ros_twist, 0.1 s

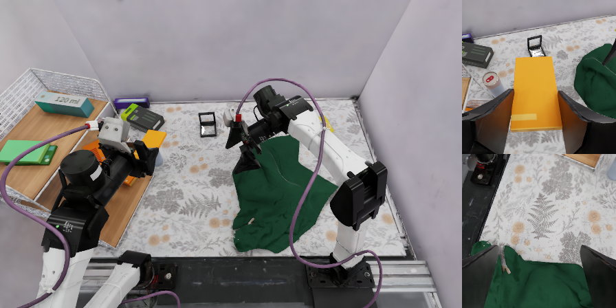R 288 21 259, -27 85 -45, 96 25 -10, 92. L 250 238 373, 94 -28 -18, -28 -96 3, 53. Camera -121 7 903, 55 2 -84, 0 -100 -3

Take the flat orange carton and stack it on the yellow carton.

right_twist: {linear: {x: -0.005, y: -0.007, z: -0.005}, angular: {x: 0.00, y: 0.00, z: 0.00}}
right_gripper: {position: 0.092}
left_twist: {linear: {x: -0.019, y: -0.058, z: -0.077}, angular: {x: -0.01, y: 0.04, z: -0.60}}
left_gripper: {position: 0.013}
